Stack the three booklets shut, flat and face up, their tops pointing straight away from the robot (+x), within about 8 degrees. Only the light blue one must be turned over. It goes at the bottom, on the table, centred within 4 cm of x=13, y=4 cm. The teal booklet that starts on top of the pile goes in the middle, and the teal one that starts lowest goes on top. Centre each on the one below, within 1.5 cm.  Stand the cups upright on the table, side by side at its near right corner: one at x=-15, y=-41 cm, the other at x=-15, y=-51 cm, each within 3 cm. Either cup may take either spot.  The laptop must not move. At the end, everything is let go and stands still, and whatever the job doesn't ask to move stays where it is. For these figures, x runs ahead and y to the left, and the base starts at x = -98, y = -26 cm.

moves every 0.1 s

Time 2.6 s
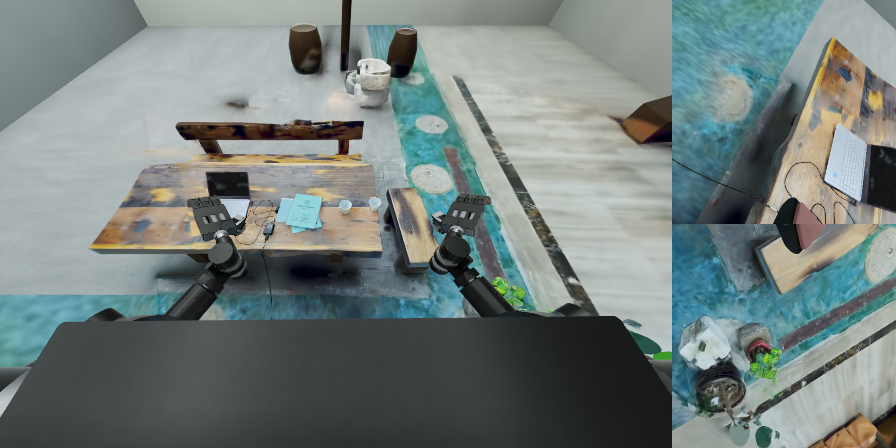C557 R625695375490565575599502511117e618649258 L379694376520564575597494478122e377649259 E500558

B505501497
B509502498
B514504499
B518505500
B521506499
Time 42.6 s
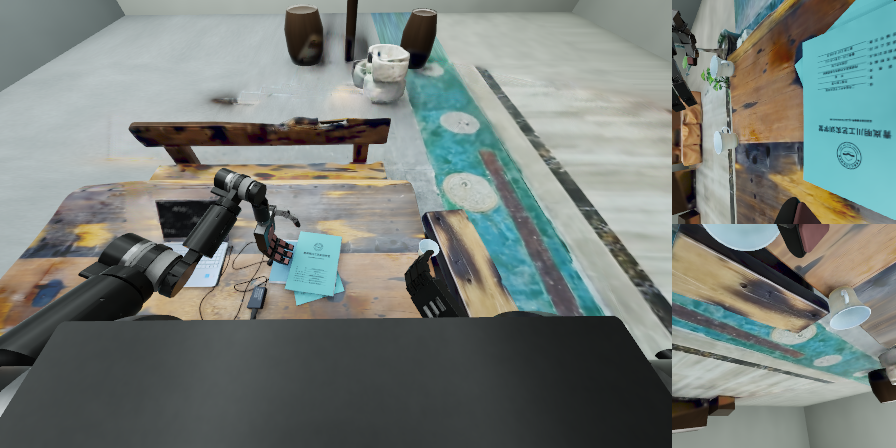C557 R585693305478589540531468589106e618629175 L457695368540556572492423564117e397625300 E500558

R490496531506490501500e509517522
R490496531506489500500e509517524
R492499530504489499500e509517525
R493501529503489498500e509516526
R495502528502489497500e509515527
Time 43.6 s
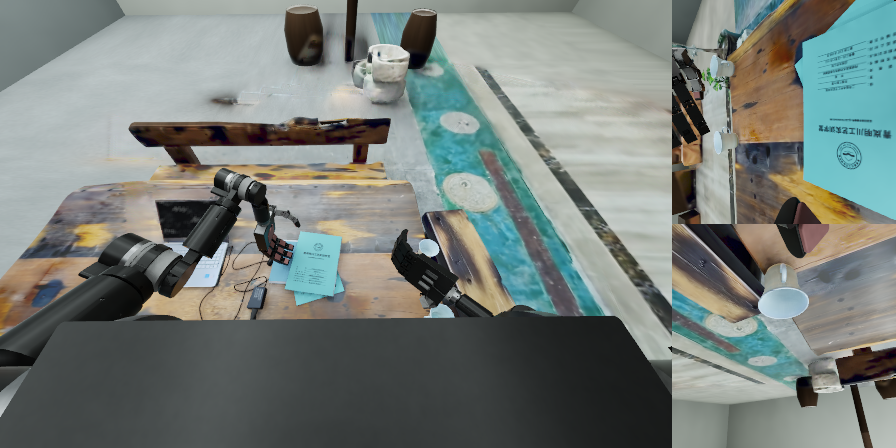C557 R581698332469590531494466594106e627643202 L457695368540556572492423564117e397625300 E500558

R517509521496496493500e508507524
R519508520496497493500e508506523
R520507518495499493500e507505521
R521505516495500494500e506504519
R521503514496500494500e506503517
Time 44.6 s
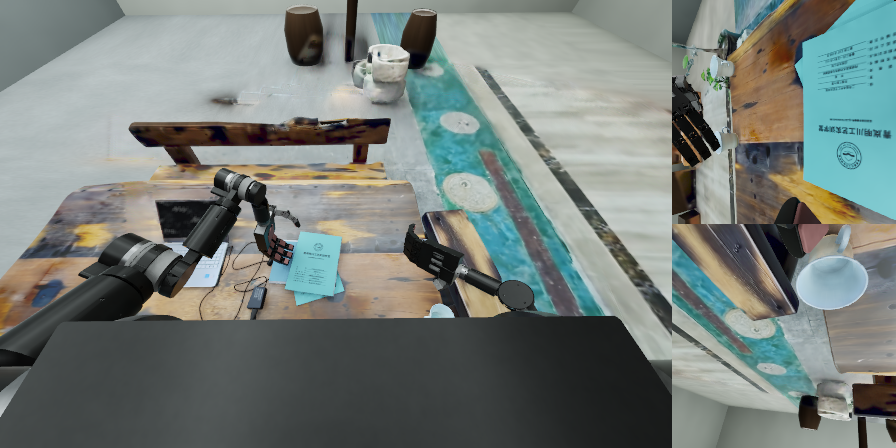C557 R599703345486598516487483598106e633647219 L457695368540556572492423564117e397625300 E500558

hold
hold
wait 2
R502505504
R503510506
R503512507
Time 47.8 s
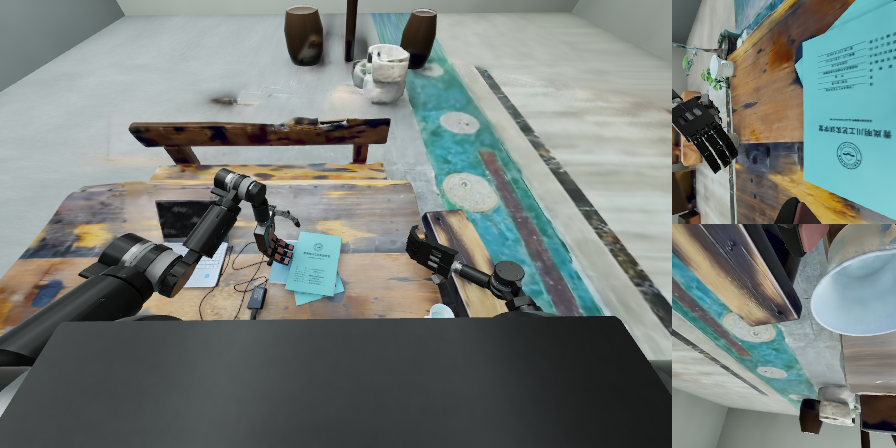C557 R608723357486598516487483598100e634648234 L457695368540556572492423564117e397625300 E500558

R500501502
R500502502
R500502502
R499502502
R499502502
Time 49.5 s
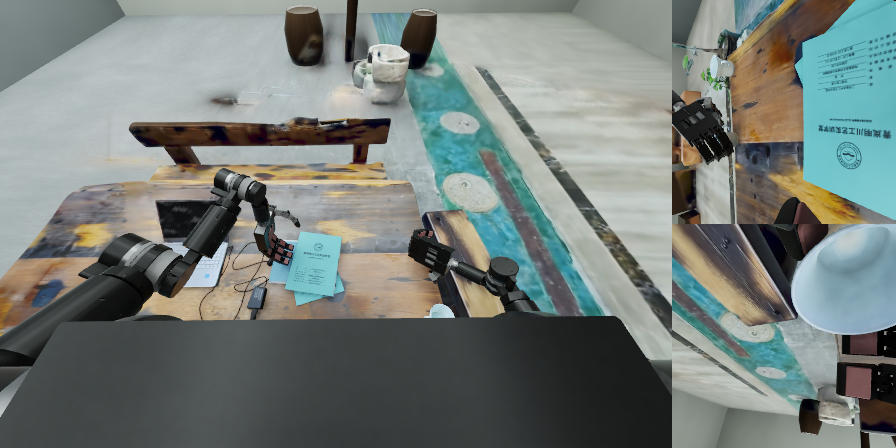C557 R606725360486598516487483598053e632648238 L457695368540556572492423564117e397625300 E500558

hold
hold
hold
hold
R500485500
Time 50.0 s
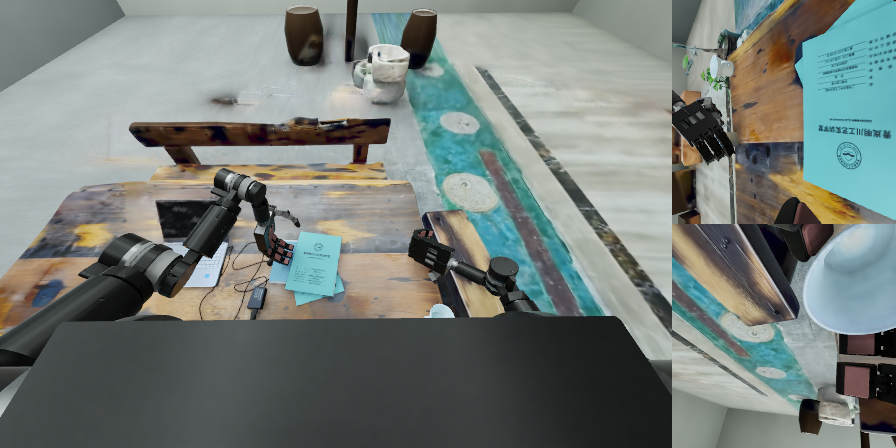C557 R606723360486598515487483598050e632648237 L457695368540556572492423564117e397625300 E500558

R500470500
R495468489
R489470478
R487471474
R487470473
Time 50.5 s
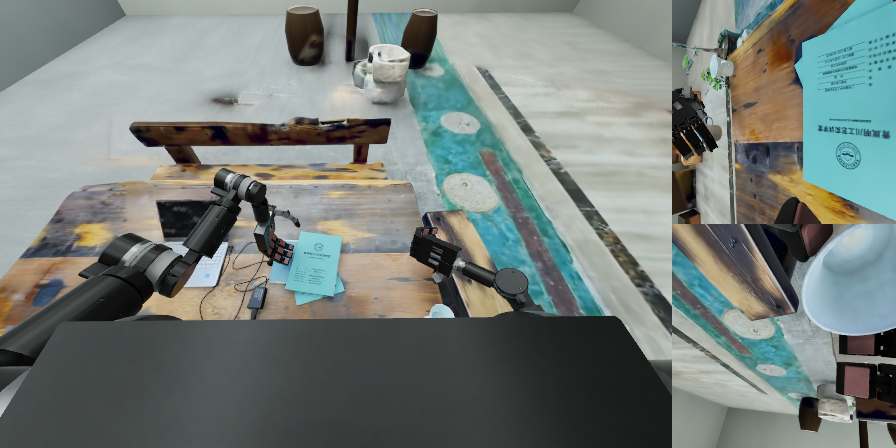C557 R601706351486598515487483598050e635647226 L457695368540556572492423564117e397625300 E500558

R487471474
R486471474
R492484485
R499497497
hold
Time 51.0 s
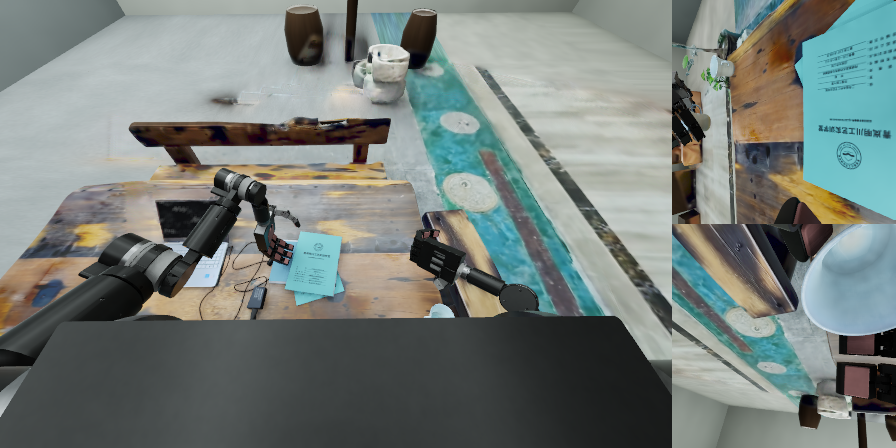C557 R597697343486598515487483598050e632646215 L457695368540556572492423564117e397625300 E500558

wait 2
R495503494500501501500e497500494
R485507479501504504500e488498476
R475510462502508506500e477494456
R472510449502512507500e471488444
R477507445501513507500e470482443
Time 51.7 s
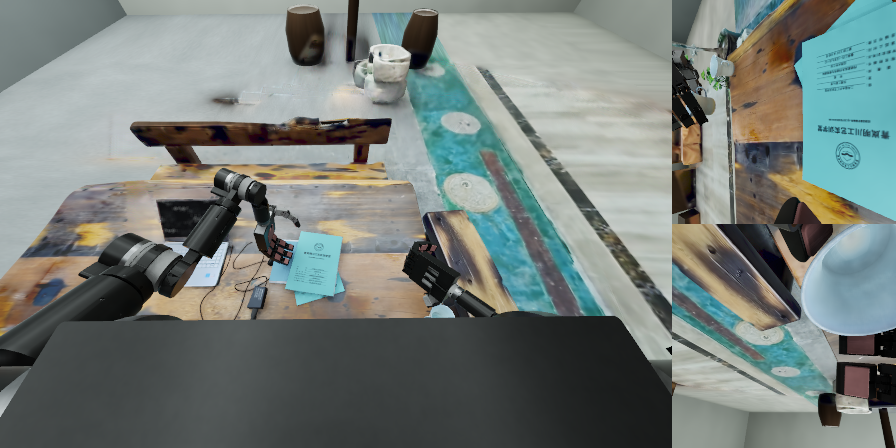C557 R588700327481596522503478597050e623643199 L457695368540556572492423564117e397625300 E500558

R484505451500512505500e474481452
R491503468500509503500e483486470
R496501487499503502500e494494488
R499501497
hold
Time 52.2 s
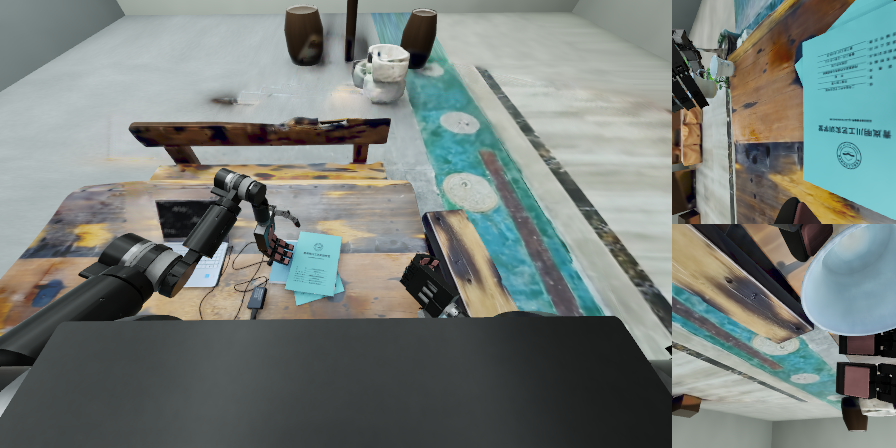C557 R584701316479595524514479597050e616637186 L457695368540556572492423564117e397625300 E500558

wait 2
R498502498500501500500e497500498
R492508490500505501500e490498494
R486516480500509502500e482495488
R481521470498512501500e475492485
R479523461496514501500e471490484
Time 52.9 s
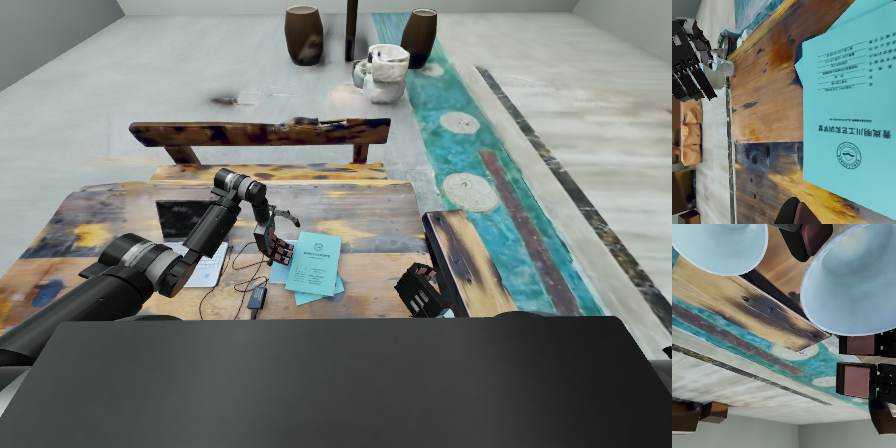C557 R579708306482595526530480593050e608635181 L457695368540556572492423564117e397625300 E500558

R478521456496513499500e473489484
R482518456495512499500e474488485
R485513462495510498500e478490489
R490507476497506498500e487494493
R495503491e495498497
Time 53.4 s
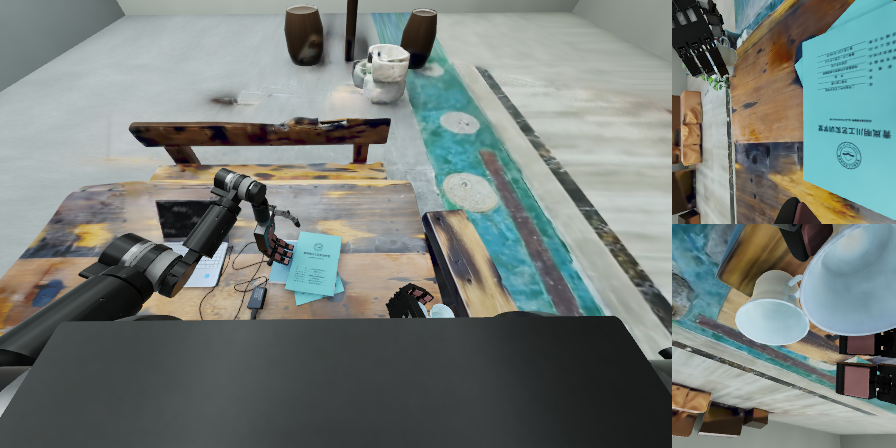C557 R572714288489597522545485588050e598630176 L457695368540556572492423564117e397625300 E500558

hold
hold
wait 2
R500506500
R501512499
R501514499
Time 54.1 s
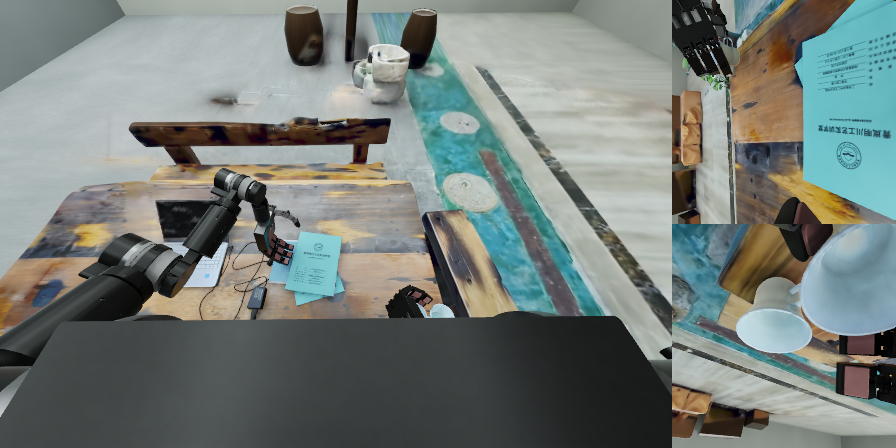C557 R572718287489597522545485588050e599632177 L457695368540556572492423564117e397625300 E500558

R500514499
R500513499
R501508500
R500505501
R500505500
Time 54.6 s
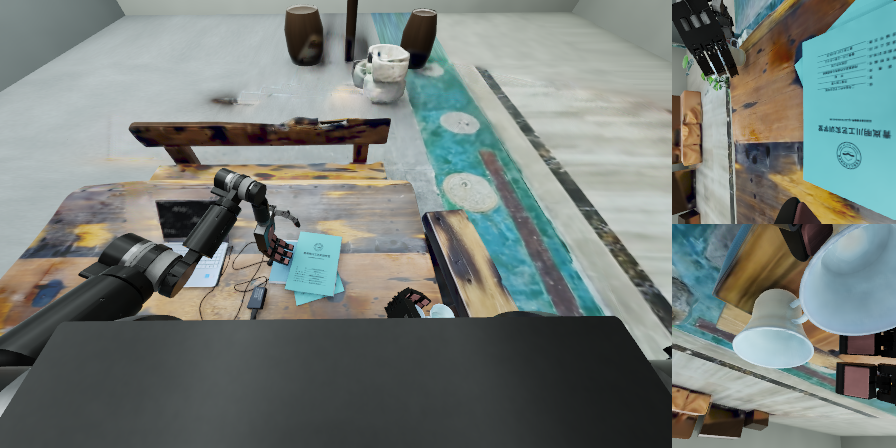C557 R572722287489597522545485588050e602635181 L457695368540556572492423564117e397625300 E500558

R500503500500500501524
R500501500500500500524
R500500500500500500506
hold
hold
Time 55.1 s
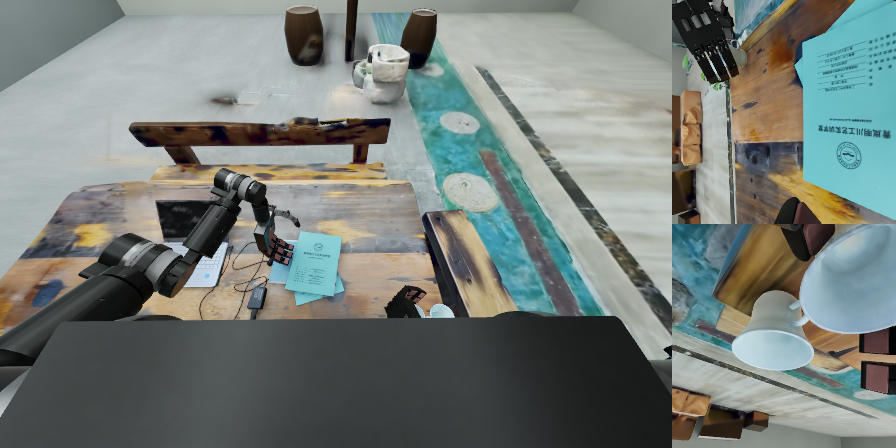C557 R572723287489597522545485588073e603635181 L457695368540556572492423564117e397625300 E500558

hold
hold
R501500494500500500527
R502500488500500500527
R501501493500499500508
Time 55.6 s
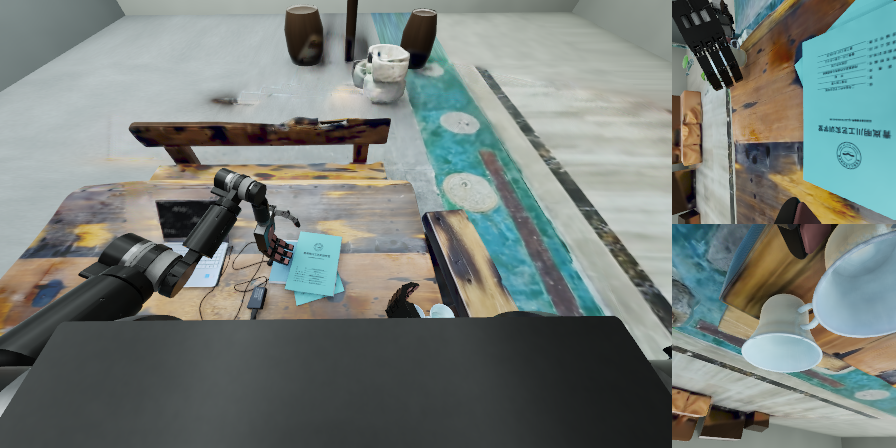C557 R572723284489597522545485588100e603633179 L457695368540556572492423564117e397625300 E500558

R496491496500499500505
R493480495500500500505
R488468495499501500508
R483458496499501500506
R482455495500501501507
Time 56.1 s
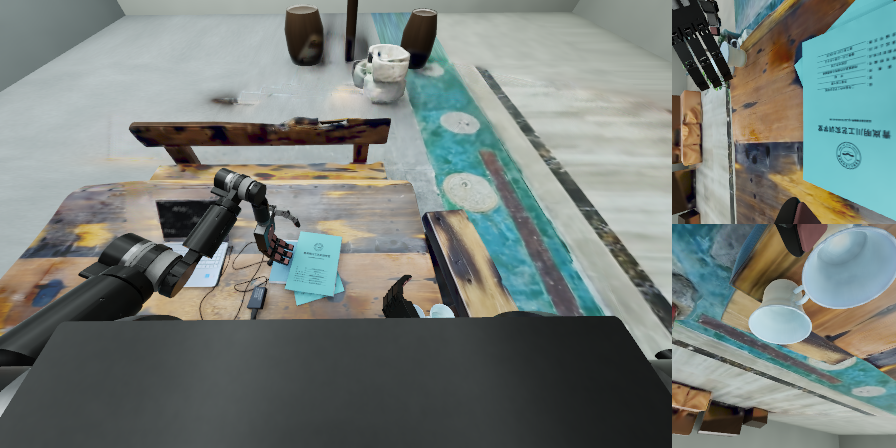C557 R566707283489597522545485588114e593624170 L457695368540556572492423564117e397625300 E500558

R482456495500501501505
R490476497
R498495498
hold
hold
R501500502500501501500e500502501
